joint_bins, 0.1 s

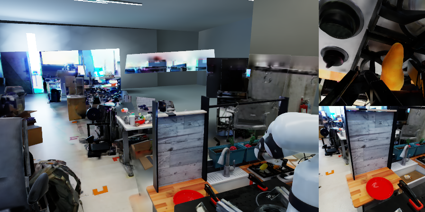R joints -32 101 -28 -32 12 157 36, 599 -590 48, 19 -48 -85, 93 38 -1, 54. Camera -351 598 763, 93 -30 -22, -31 -95 0

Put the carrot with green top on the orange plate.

128 128 128 128 128 129 128 157
